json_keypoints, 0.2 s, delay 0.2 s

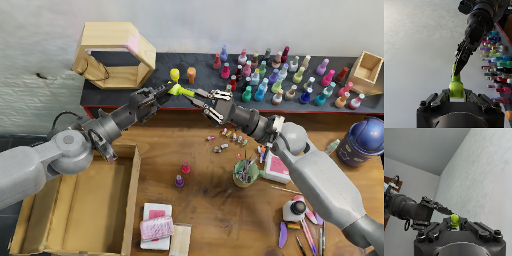R 530 10 421, 22 90 37, 91 -33 24, 16. L 544 45 419, 63 -77 -6, -7 1 -100, 27. Camera 109 -12 1076, 44 1 -90, 2 -100 0
{"right": {"points": [503.2, -98.0, 376.1, 513.5, 15.8, 416.8, 546.5, 4.1, 425.4]}, "left": {"points": [468.4, 137.8, 425.9, 542.6, 45.3, 395.7, 546.0, 44.7, 442.6]}}

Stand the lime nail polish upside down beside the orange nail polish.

{"right": {"points": [503.5, -97.5, 374.7, 505.2, 19.1, 413.3, 553.4, 2.5, 425.6]}, "left": {"points": [468.5, 136.8, 426.0, 543.6, 44.2, 409.3, 545.1, 44.0, 429.2]}}
